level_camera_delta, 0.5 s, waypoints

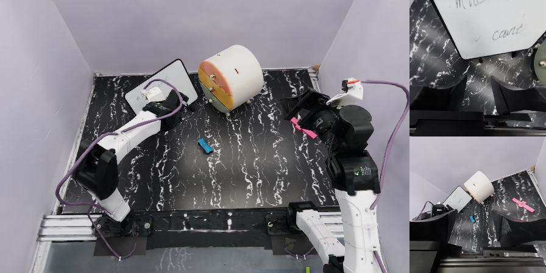R 254 558 434, -17 16 97, 88 47 8, 87. L -169 817 552, -35 69 63, 84 -7 54, 62. Camera 955, -1 86 51, 100 1 0

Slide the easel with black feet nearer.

R500500500 L518575523491478505492
